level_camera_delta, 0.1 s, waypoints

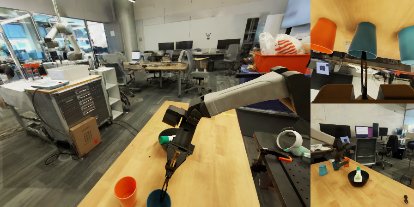R 19 342 240, -46 60 -65, 87 17 -46, 8. Camera 519, -3 43 90, 100 6 0

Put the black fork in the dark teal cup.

R494543499498499504492
